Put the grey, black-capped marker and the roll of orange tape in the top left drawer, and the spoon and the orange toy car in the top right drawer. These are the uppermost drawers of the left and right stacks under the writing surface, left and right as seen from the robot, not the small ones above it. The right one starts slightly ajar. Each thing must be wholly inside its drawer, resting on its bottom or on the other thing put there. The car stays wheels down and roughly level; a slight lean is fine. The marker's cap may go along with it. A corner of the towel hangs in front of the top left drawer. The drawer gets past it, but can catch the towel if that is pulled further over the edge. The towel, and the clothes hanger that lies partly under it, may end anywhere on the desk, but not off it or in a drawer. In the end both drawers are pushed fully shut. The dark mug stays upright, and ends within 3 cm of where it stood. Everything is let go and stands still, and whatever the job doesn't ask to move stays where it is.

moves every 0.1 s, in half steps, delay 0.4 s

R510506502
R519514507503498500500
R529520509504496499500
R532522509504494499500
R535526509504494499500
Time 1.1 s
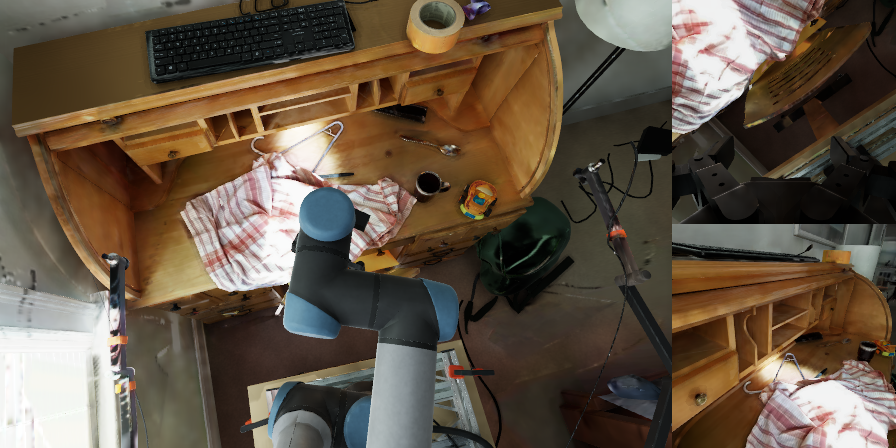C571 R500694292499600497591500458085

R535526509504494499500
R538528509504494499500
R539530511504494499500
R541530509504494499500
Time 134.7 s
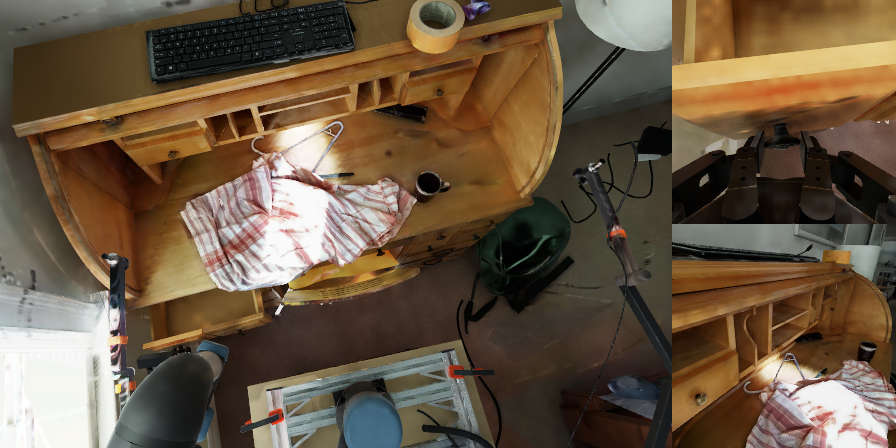C571 R388804251493586551599500513031

R512496462
R512496465
R512496468499500499490
R509496471
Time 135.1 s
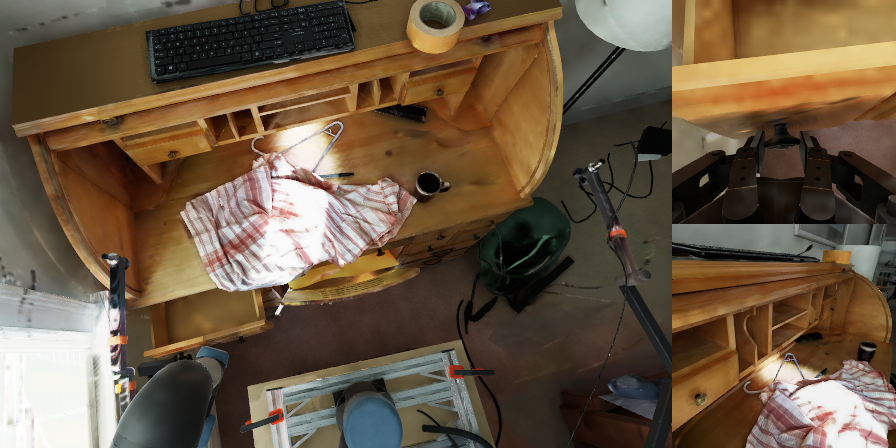C571 R389804247493587550599500513031

R509496474
R508496476
R507496478499500499490
R507496481
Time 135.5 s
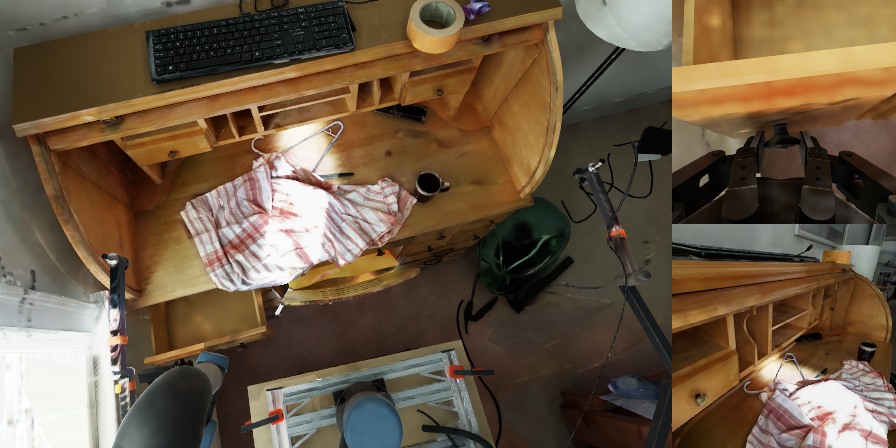C571 R390804242493587549599500513031

R507496483
R507496483
R506496486
R506496486
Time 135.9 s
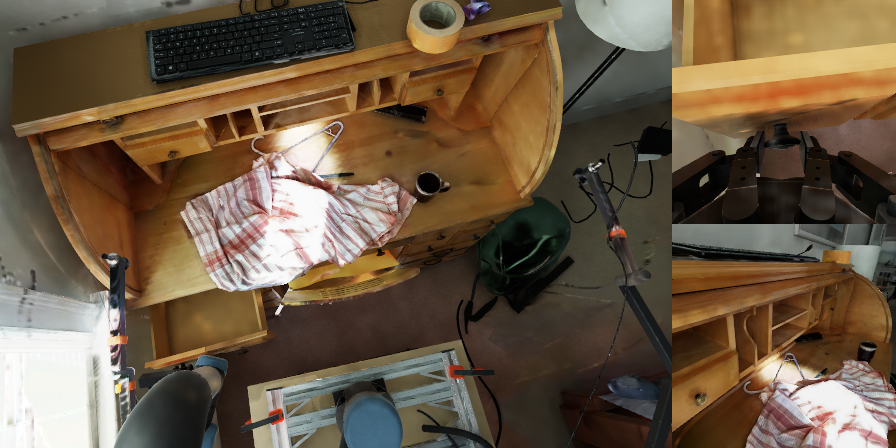C571 R391804239494588548599500513031

R505496488
R506496489
R505496490
R505496490500500500490
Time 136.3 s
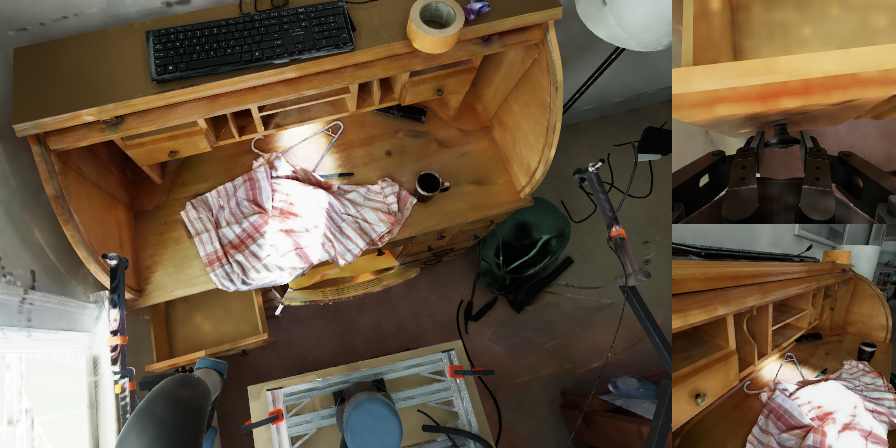C571 R391804237494588547599500513031

R505496490
R503496492
R503496492
R503496492
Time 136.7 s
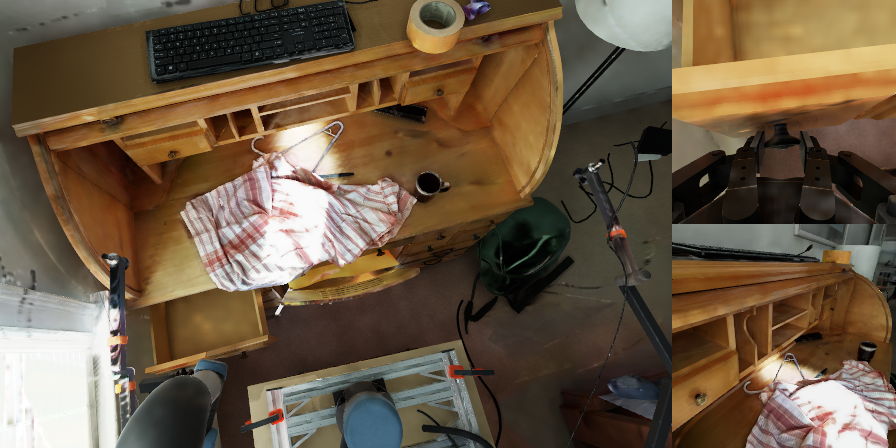C571 R392804236494588547599500513031

R503496492
R505496490
R505496490
R503496492
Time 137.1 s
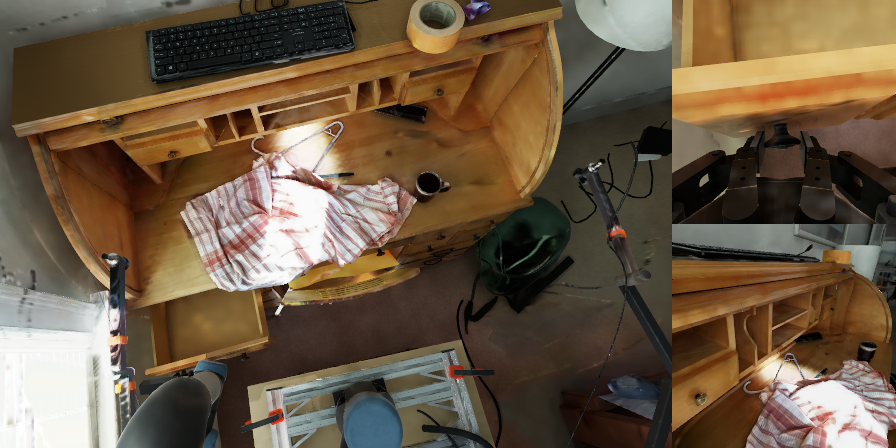C571 R392804235494588547599500513031

R503496495
R503496497
R503496497
R501496499
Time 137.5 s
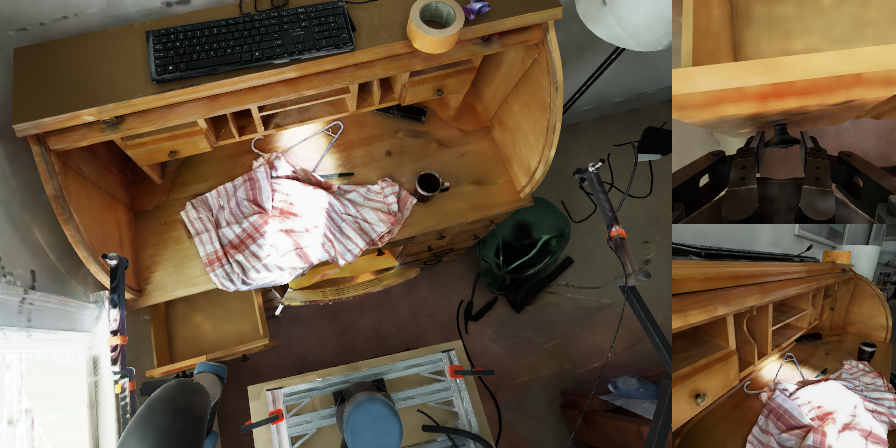C571 R392804234494588547599500513031

R501496499
R503496500
R503496500
R503496500
R503496500
R503496500
R503496500
R503496500
R503496500
R503496500500500500521
R503496500500500500521
R503496500500500500521
R503496500500500500521
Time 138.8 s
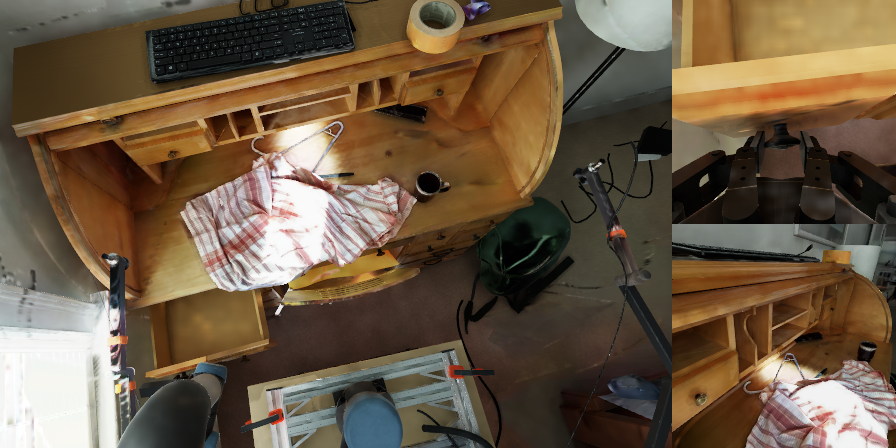C571 R392804233494588547599500513031

R501496501500500500521
R501496501500500500509
R499496501
hold
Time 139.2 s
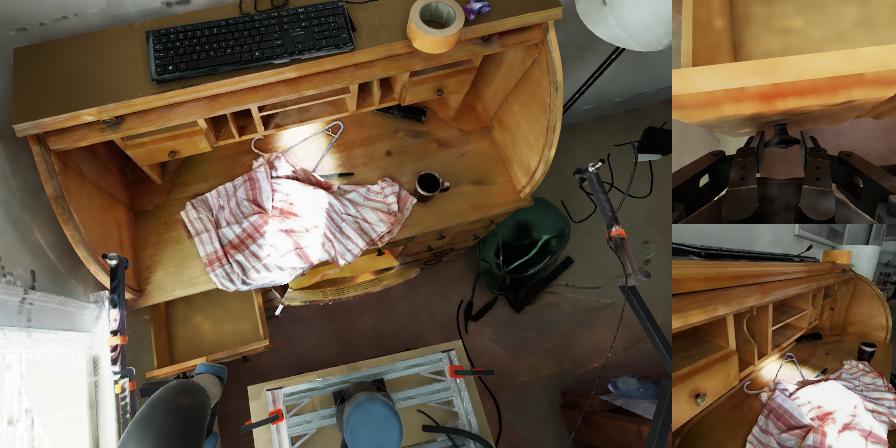C571 R393804233494588547599500513037

hold
hold
hold
hold
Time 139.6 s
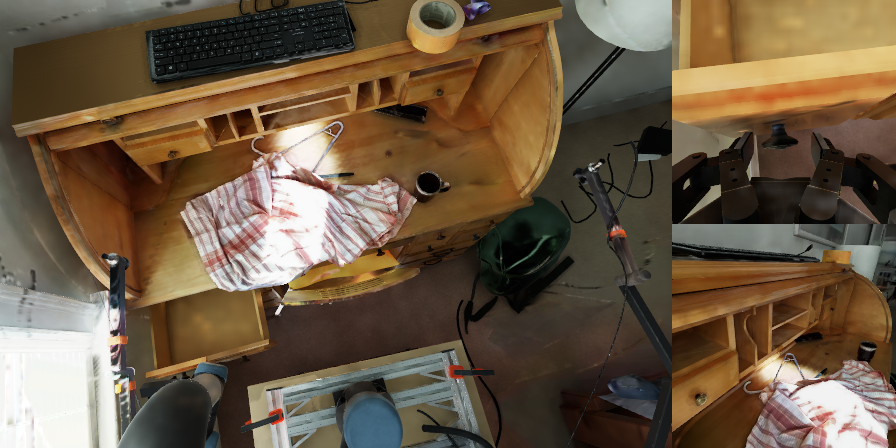C571 R393803233494588547599500513052

hold
R500490494
R502480487
R504470480
R507464475
R509462474
R520472480496498501500
R531480486493498501500
R539490492489496502500
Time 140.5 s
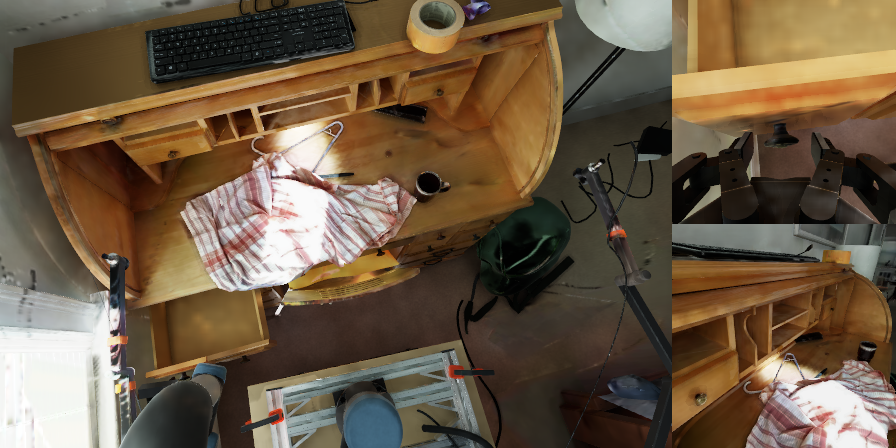C571 R393801233494588547599500513052

R546494497486496502500
R548498500484494501500
R549498501484494501500
R547498501484494501500
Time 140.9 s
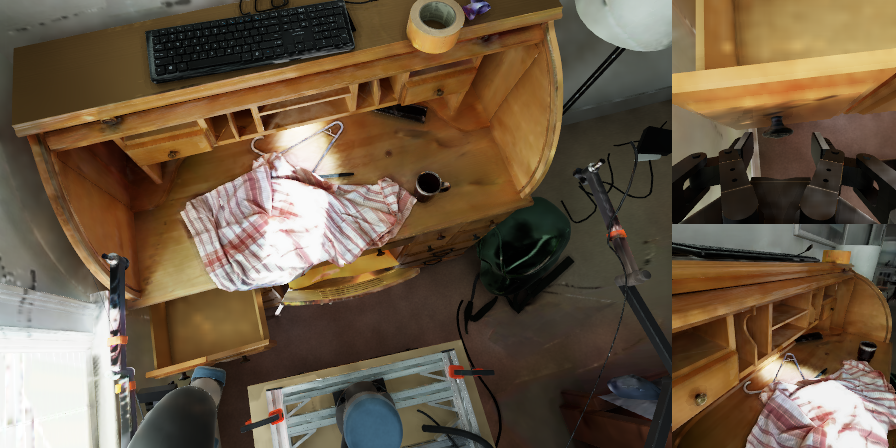C571 R394798230494589546599500513052

R548498503486494502493
R548498506486494502493
R549498507486496502493
R548500508486496502490
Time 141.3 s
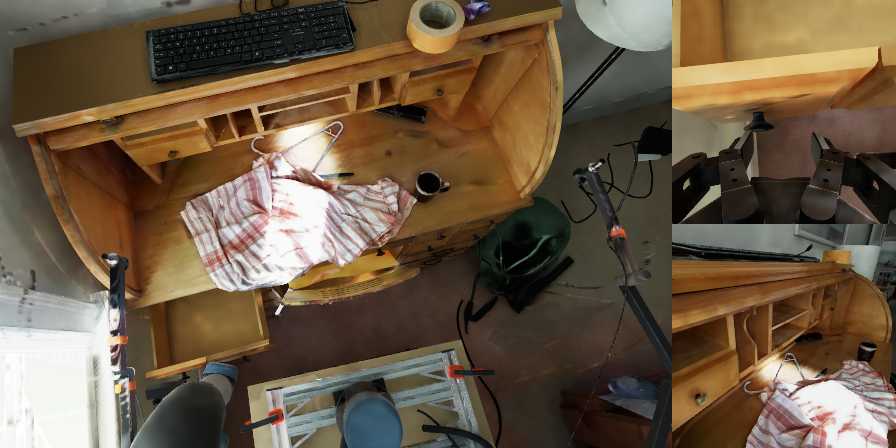C571 R400797230492591540599501515052

R549500510483496502500
R549500510483496502500
R549498510483496502500
R541498507487496501500
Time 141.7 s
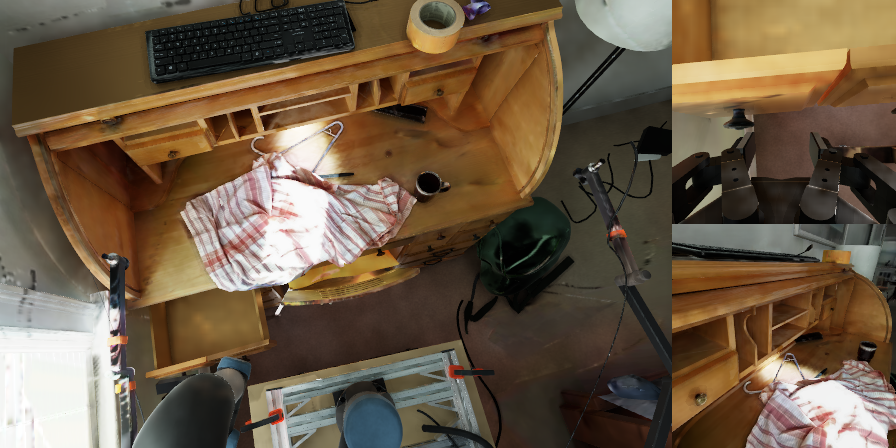C571 R406797231491594534598503518047

R538492509490498501500
R536486511490500501500
R536480513490502501500
R537478515490504501500
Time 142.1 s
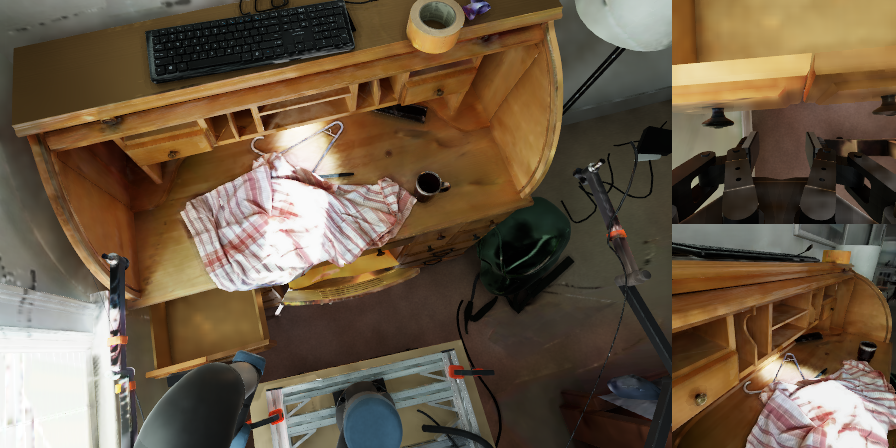C571 R411797232490596527598505519042

R537476515490504501500
R539476516492506500500
R537476515492504500500
R533472516493506498500
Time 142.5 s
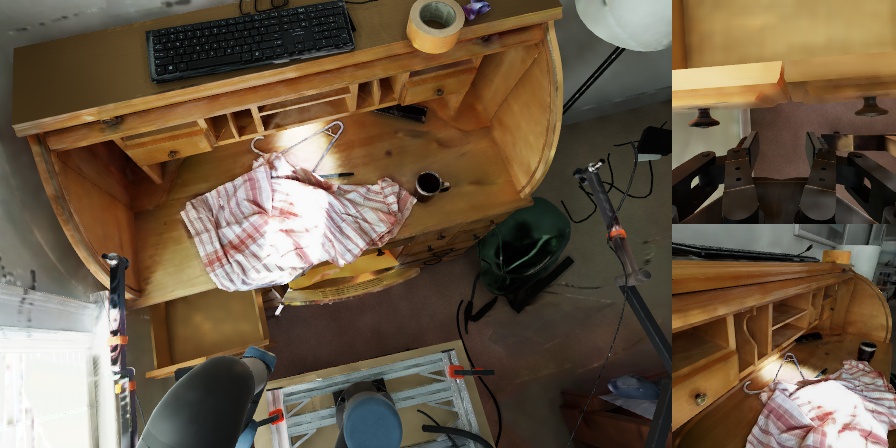C571 R416795234490597523598506519042

R530470516493506498500
R527466516495508497500
R526464517495510497500
R526464517496510498500
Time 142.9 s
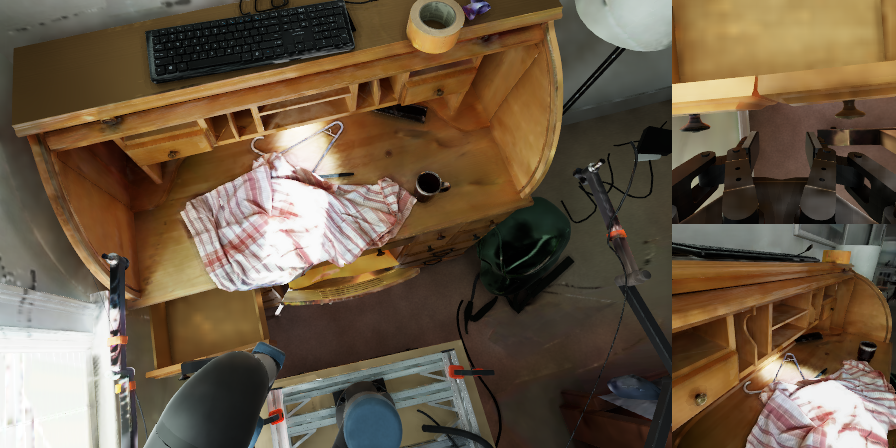C571 R420792236490597520598507517042

R526462517496510498500
R526462517496510498500
R525464516496510498500
R523464517496510498489
